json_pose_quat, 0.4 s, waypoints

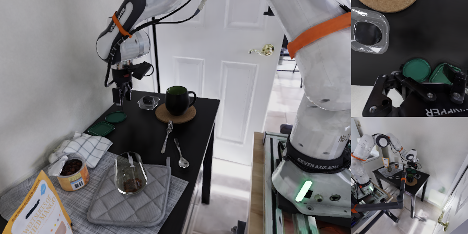R 654 -214 70, 6 5 -100, -14 99 5, 84. Camera 168 501 541, 29 -79 -54, -95 -32 -4
{"arm": {"position": [0.654, -0.214, 0.070], "rotation": [0.031, -0.069, 0.997, 0.025], "gripper": 0.084}}

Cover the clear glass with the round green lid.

{"arm": {"position": [0.653, -0.218, 0.060], "rotation": [0.036, -0.083, 0.996, 0.006]}}
